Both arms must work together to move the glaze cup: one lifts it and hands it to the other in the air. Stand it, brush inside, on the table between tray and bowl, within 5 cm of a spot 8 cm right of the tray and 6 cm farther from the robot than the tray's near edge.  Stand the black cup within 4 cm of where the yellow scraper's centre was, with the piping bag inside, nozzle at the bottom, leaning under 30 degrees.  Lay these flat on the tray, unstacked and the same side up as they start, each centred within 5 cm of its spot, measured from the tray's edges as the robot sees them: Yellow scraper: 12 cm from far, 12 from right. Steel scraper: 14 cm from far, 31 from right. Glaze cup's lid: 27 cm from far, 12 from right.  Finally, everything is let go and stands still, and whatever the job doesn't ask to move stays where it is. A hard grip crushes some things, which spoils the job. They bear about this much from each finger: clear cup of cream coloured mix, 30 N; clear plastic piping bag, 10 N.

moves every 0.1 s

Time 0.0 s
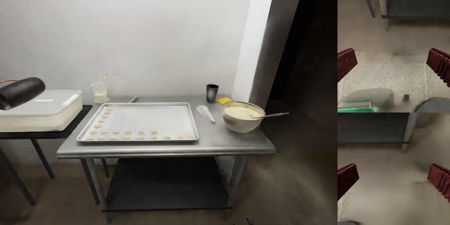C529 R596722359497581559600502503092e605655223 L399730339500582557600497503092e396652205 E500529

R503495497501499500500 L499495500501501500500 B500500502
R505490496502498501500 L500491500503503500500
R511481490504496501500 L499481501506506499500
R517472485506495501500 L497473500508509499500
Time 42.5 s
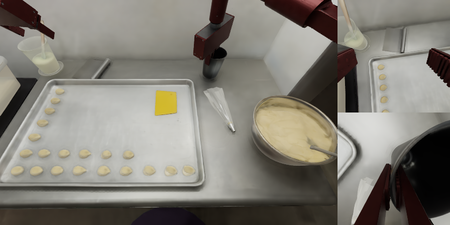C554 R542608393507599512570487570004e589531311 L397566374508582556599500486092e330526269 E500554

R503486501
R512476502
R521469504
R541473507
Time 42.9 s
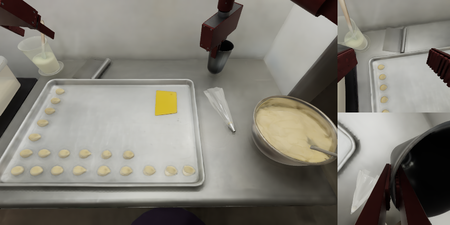C554 R548598394507599511569487571004e593527310 L397566374508582556599500486092e330526269 E500554

R555482509
R566490511
R567496511
R566501511
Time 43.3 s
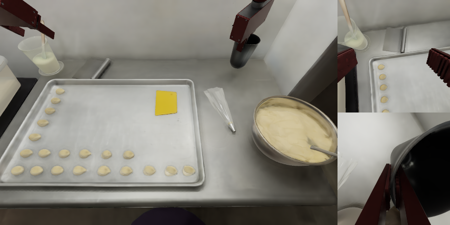C554 R575594398507599511569487571004e608525308 L397566374508582556599500486092e330526269 E500554

R565505510
R551514508
R539521506
R527524504
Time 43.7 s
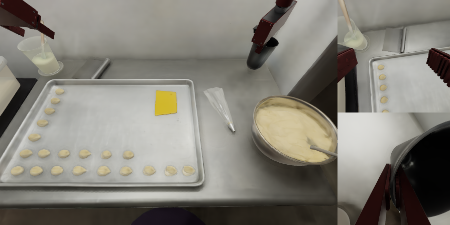C554 R595600402507599511570487570004e618528307 L397566374508582556599500486092e330526269 E500554

R517524502
R508519501
R503512500
R500505500
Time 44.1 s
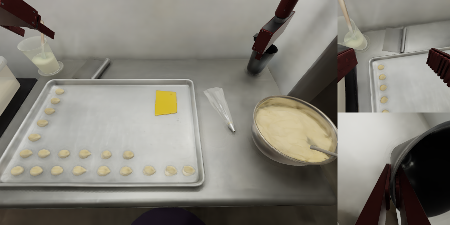C554 R598607402507599511570487570004e620532307 L397566374508582556599500486092e330526269 E500554

hold
hold
hold
R501500500500500499530
R500500500500500499530
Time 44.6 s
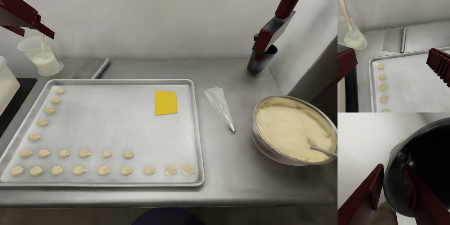C554 R598607402508599511570487570028e620532307 L397566374508582556599500486092e330526269 E500554

R500500500500500500511
hold
hold
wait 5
R500494499500500500538
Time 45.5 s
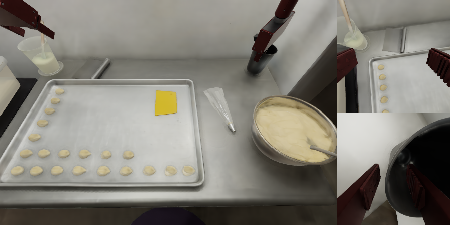C554 R598607402508599511570487570044e620531307 L397566374508582556599500486092e330526269 E500554

R499487498500500500538
R496475496500501500516
R494465494500502500500
R487469489498505500500
